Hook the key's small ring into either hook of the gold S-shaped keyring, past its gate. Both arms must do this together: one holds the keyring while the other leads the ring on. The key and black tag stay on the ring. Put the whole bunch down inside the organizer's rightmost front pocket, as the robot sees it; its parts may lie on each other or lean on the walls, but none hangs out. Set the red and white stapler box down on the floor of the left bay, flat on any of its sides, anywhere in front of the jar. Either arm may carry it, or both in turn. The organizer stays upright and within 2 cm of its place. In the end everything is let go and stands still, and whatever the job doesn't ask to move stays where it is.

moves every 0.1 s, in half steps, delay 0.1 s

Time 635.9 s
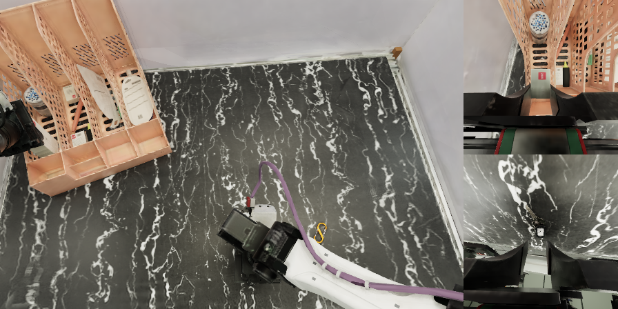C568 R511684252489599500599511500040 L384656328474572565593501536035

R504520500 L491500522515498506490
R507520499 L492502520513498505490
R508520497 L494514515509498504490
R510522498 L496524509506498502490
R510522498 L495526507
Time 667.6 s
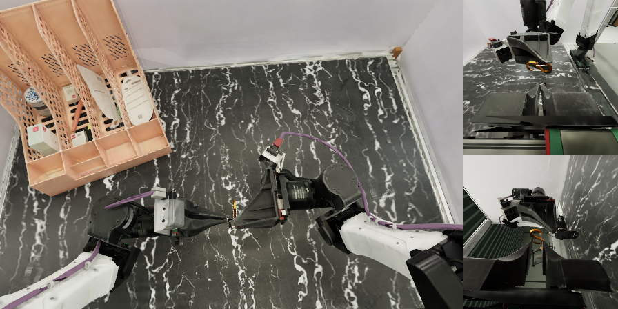C568 R500643276400501492501600498021 L496649277600501508508498400002

L518484525
L513480525
L510476522
L505474519
L504468517
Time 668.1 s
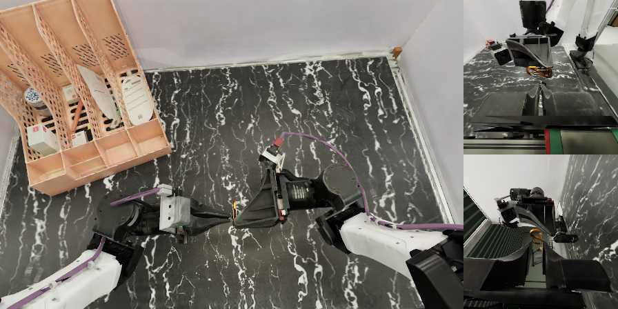C568 R500644276400501492501600498021 L498649278600501507507497400002

L504460517503494499500
L505454515505496498500
L504456517505496498500
L504466517504496500500
L503472523
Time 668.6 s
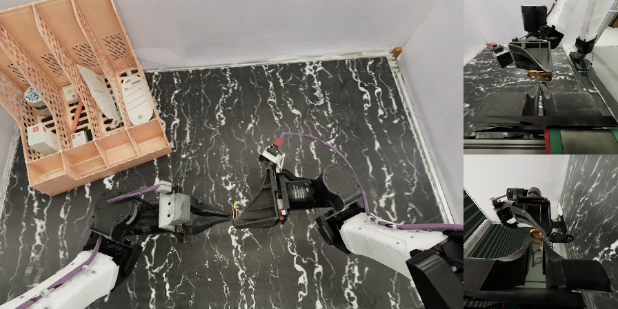C568 R500644276400501492502600498021 L498646278600502508508496400002

L502476527504496500500
L502474527507496499500
L501478529507496499500
L501480535507496499500
L501482535508496497500
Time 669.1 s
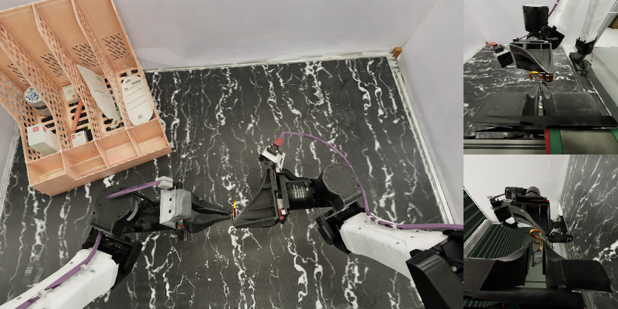C568 R500643277400501492501600498021 L499645279600503508508494400002

L500482532508496497500
R501504498 L500482526510496498500
R501504498 L499482523508496497500
L499482523508496497500
L499482523508496497500
R501504498 L499484523507496499500
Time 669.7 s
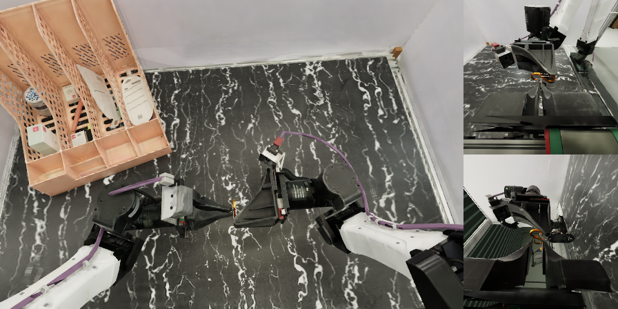C568 R500643277400501493501600498021 L499645280600502508508495400002

R501504498 L497484518507498499500
R501504498 L497488512507498499500
R501504498 L498496504
R503504499 L502502496
R503504499 L500506496
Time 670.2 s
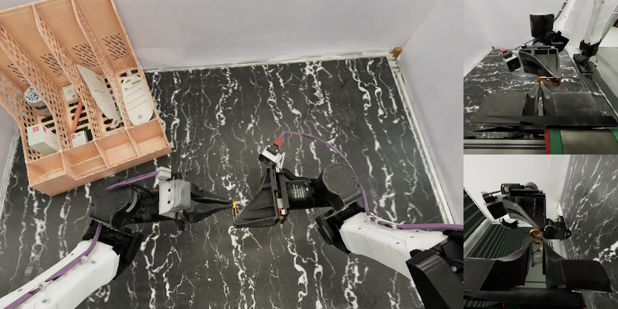C568 R500643277400501493501600499021 L499642283600501509509499400002

L500508496
L500508494
R501504498 L500508496
L500506496
L500506496
L500506496
L500506496
L500506496
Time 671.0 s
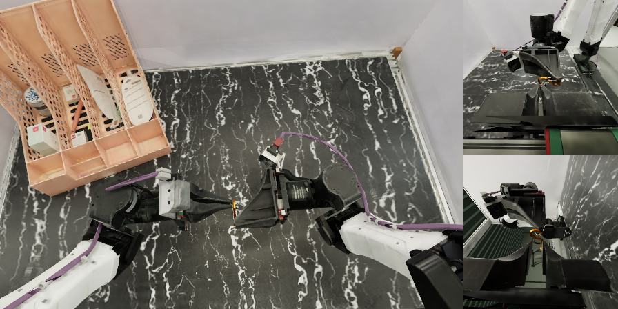C568 R500643276400501493501600498021 L499642283600501509509500400002

L500506496
L500506496
L499504497
L499504497
hold
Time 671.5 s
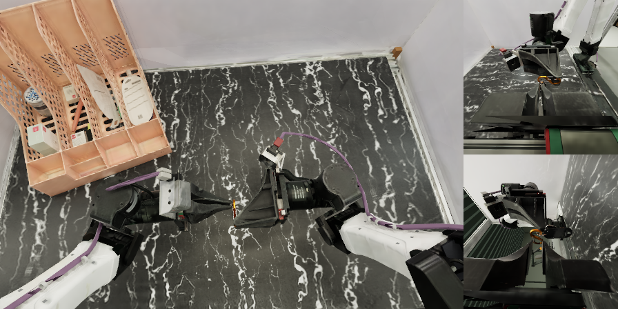C568 R500643276400501493501600498021 L499643283600501509509498400002

hold
hold
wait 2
R500500500500500500522
R500500500500500500522
R500500500500500500520
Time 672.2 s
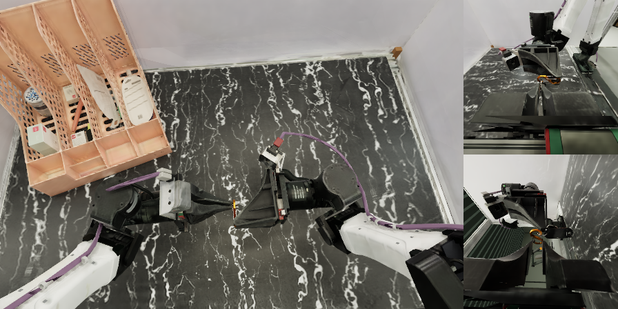C568 R500644276400501493501600498031 L499643283600501509509498400002

hold
hold
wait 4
R510500502 L485496500498496510500
R519500501 L468492500497494523500
R540500504 L446494515496490535500
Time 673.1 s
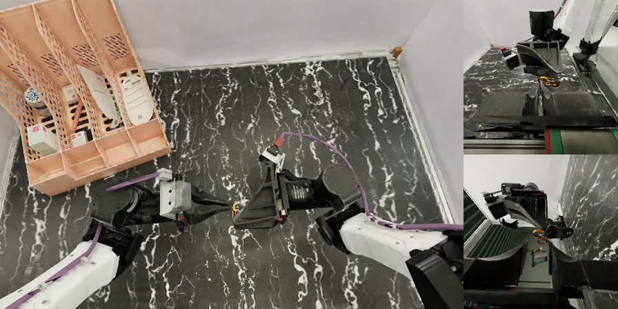C568 R500644276400501492502600498042 L498644282599504509509497400002

R557496504502504501500 L430492534497486544500
R562490506504510502500 L421508554495486548500
R558482500506512502500 L418534552487486553500
R537472494511508505500 L436544528484492543500
R533466494514510504500 L439550527482492542500
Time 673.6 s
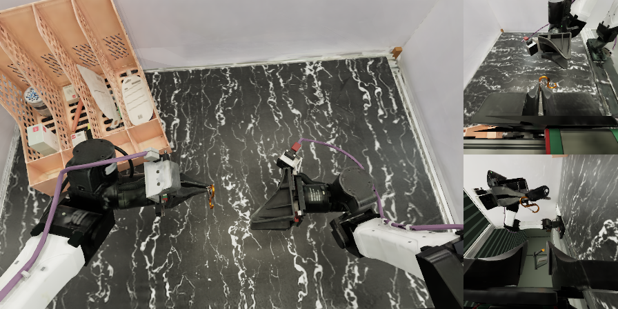C568 R509647277400503499504600492042 L486639292595525520519504402002

R532468496514514504500 L436552530482492542500
R529474499512514503500 L444536531487494536500
R532476502510518502500 L436526540491492537500
R530478506510522502500 L434526540490492539500
R527480507507520503500 L445520533491494533500
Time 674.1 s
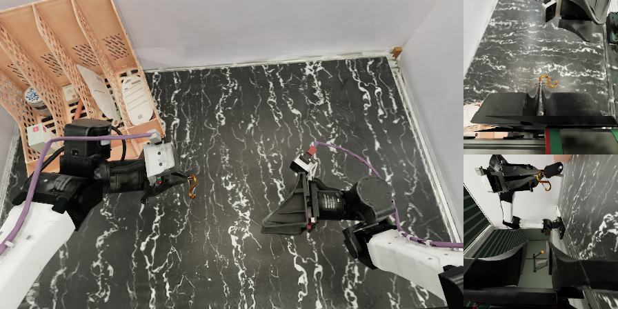C568 R514645275400503504503600494042 L476645298585548523524503403002

R528478510510524502500 L438522539492492536500
R530478512510526502500 L432524539490492539500
R526478511510522502500 L442516536491494531500
R528478512510524502500 L435518542492492536500
R530480512508526501500 L429522540491490537500
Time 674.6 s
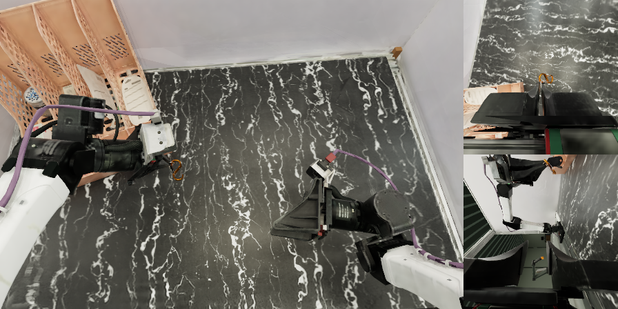C568 R519644275401503516502600495042 L465648308570566526529507404002

R527484509506524502500 L442516535491492533500
R530480510508526501500 L438516539492490536500
R532482511506526500500 L435518542490490539500
R528484512506522502500 L449512533491492531500
R530484512504524502500 L450514538492490536500
